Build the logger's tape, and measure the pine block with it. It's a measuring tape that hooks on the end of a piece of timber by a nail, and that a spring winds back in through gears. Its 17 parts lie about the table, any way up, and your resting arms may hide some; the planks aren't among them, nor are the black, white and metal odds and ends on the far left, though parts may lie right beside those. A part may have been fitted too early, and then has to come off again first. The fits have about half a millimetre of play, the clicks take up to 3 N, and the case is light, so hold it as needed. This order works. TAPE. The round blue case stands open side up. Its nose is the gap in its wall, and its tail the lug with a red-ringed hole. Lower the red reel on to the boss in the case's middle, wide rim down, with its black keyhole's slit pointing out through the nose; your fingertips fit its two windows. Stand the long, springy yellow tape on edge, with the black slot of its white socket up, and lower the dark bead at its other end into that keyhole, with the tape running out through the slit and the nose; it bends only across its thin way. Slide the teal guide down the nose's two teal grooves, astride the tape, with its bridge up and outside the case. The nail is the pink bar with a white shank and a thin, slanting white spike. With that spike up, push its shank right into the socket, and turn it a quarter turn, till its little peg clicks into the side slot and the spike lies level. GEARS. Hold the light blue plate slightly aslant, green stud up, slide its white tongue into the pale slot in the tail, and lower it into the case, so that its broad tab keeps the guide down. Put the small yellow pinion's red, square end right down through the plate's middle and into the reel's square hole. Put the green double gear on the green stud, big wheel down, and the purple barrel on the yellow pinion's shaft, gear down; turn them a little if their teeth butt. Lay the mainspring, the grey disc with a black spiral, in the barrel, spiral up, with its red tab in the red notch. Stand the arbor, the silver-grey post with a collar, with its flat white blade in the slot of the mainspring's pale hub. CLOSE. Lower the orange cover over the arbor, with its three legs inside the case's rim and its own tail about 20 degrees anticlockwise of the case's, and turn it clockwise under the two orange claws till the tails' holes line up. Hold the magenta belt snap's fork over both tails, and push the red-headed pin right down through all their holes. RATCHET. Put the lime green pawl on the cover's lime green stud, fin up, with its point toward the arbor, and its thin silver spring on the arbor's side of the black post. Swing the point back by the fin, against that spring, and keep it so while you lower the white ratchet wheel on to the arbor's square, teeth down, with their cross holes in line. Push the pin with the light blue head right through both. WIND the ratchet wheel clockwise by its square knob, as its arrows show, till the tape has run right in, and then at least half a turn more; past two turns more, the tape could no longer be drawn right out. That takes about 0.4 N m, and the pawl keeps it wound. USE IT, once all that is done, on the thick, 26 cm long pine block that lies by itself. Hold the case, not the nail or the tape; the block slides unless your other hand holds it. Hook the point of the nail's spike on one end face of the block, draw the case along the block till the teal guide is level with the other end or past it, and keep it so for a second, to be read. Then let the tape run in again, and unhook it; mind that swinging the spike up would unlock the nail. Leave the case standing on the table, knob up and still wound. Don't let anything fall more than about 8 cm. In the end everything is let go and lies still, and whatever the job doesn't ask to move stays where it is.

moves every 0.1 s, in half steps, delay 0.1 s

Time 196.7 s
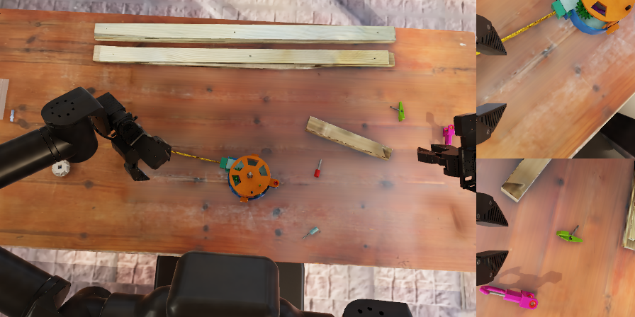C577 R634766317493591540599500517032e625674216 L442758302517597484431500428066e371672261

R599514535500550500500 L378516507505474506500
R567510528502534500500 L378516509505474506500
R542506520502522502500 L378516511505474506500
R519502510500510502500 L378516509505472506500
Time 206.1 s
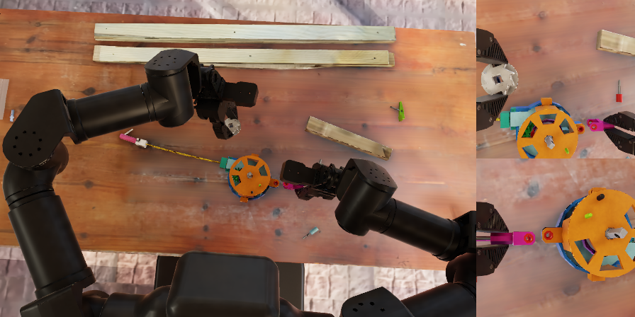C577 R543774292481598504522500597015e615698240 L494754330525597495476501403042e411670291

R480494504499496494490
R490502499
R496506498500500504490
R498512498503500516490
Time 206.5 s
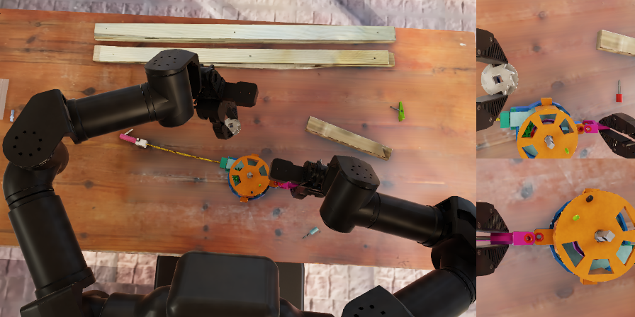C577 R540773292485599503521500598015e611700246 L494754330525597495476501403042e411670291

R500514498504500524490
R502514496502500522490e535472443
R498510496501502516490e525474462
R502506498501502508490
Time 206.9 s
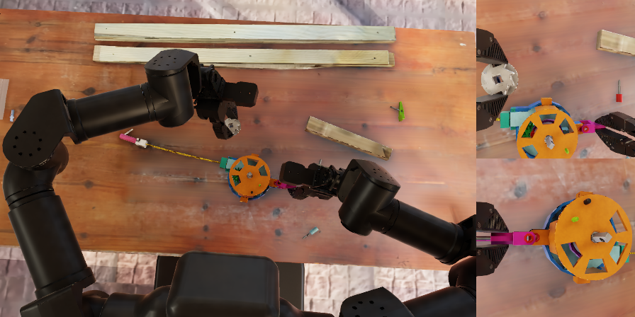C577 R538776293470595507520500598015e617698237 L494754330525597495476501403042e411670291

R500504496
R502502496
hold
hold
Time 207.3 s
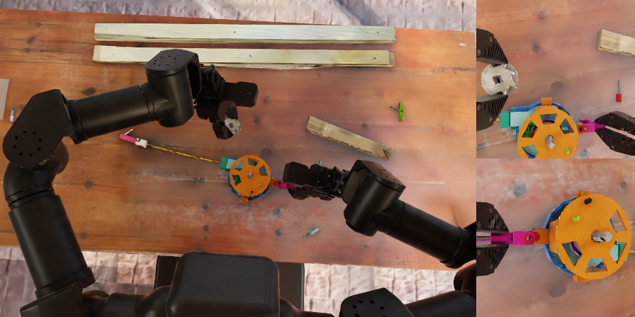C577 R538776293468594507521500598015e618696235 L494754330525597495476501403042e411670291

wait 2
R496502498
R490502497500500504490
R486500497
R490502499
R492500501
R494500501
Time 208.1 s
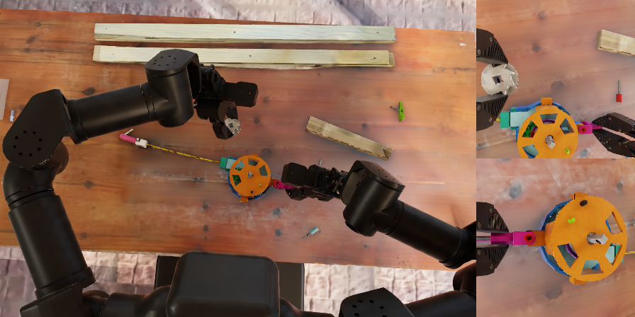C577 R536776292466594507521500598015e618697235 L494754330525597495476501403042e411670291

hold
hold
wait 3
R498500502
R498498502
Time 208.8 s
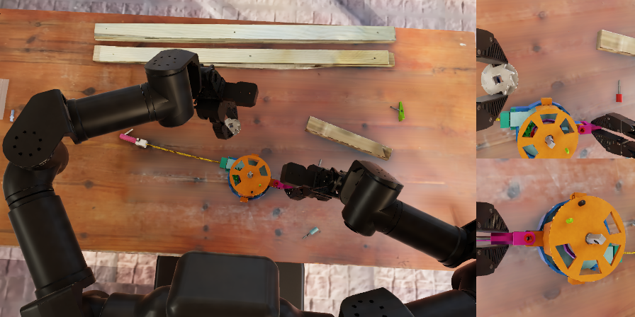C577 R536776293466594507521500598015e617697235 L494754330525597495476501403042e411670291

hold
hold
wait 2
R498500500500500500514
R498500500500500500511
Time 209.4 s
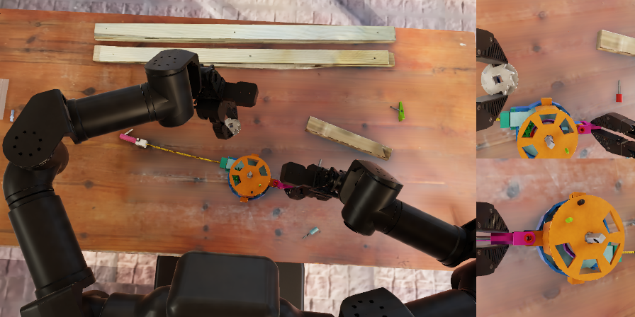C577 R536776293466594507521500598016e617698235 L494754330525597495476501403042e411670291

R500500502500500500508
hold
hold
hold
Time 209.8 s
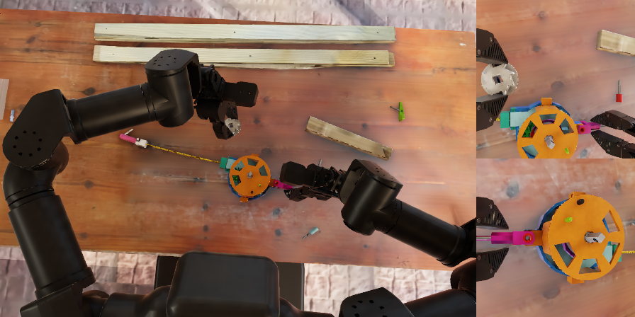C577 R536776293466594507521500598024e617697236 L494754330525597495476501403042e411670291

hold
R500484500
R500468500
R506452505499484490513
R517448509498468480513
R517460515502454474509
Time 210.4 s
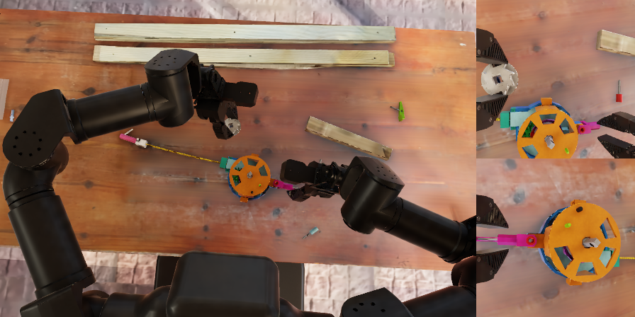C577 R537770292471596502513502599031e617695239 L494754330525597495476501403042e411670291

R523478514501448470500
R525494512499446470500
R529498514499444470500
R531502513500442474500
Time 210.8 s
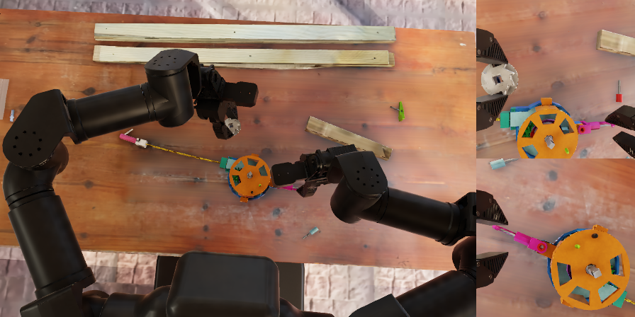C577 R542766295492600495475503597036e614689248 L494754330525597495476501403042e411670291

R531502515502442478500
R533504515505442484500e505492494
R529504514507440487500e511494485
R533508511507442493500
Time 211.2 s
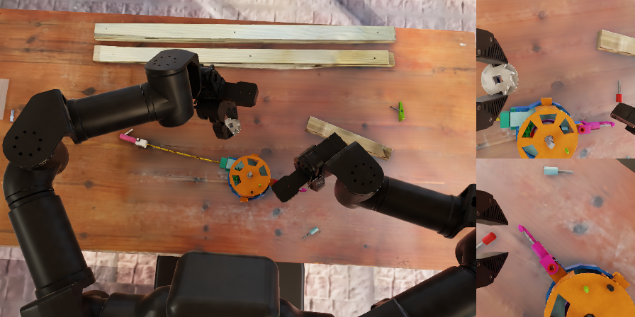C577 R547766297509600498435507576036e614685249 L494754330525597495476501403042e411670291

R533508511510440497500
R533512513512448501500
R527516512512454505500
R521512508508470503500
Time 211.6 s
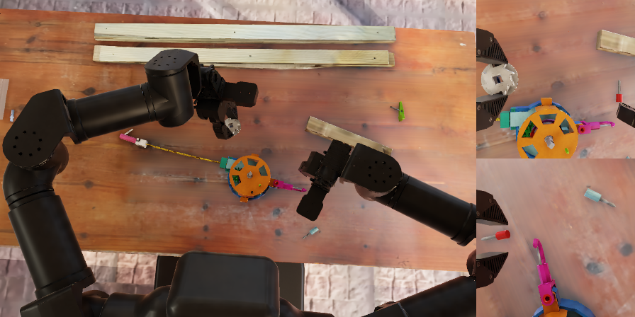C577 R552768300508599511409503542036e617683244 L494754330525597495476501403042e411670291

R516508505506482501500
R506504501504490502500
R504502500
hold
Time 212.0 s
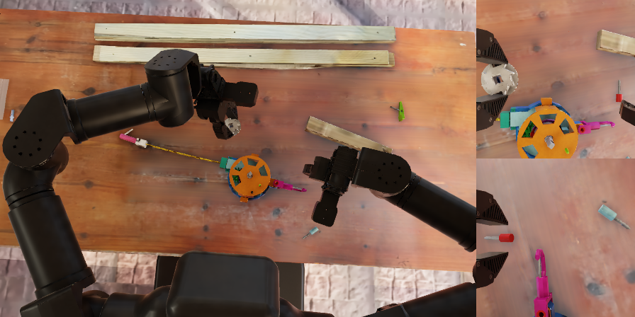C577 R555770300505599515405500531036e619682241 L494754330525597495476501403042e411670291

hold
R500510500
R500520502500502500500
R502534500
R500542502
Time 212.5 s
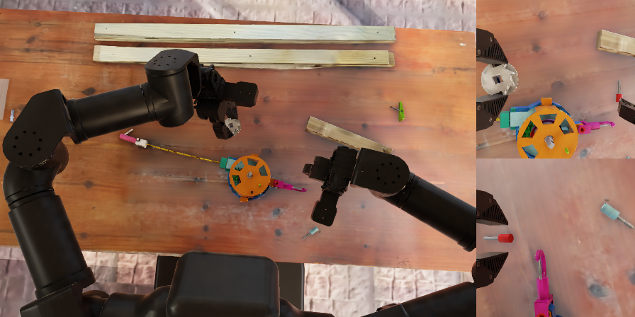C577 R555772301505599516405500531036e618683241 L494754330525597495476501403042e411670291

R502536500
R500528500
R500518500
R500510498
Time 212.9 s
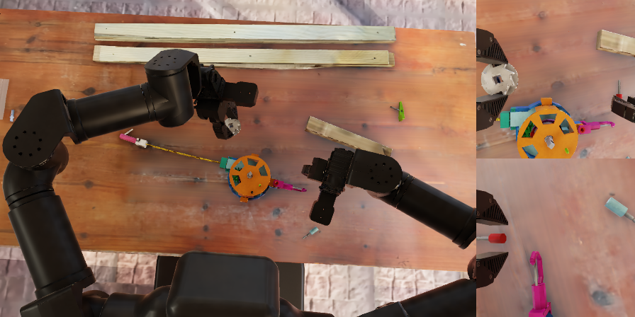C577 R555778302505599515405500532036e618685242 L494754330525597495476501403042e411670291

R500504500498500502463
R500504500498500502463
R500502500500500500474
R498500498500500500487
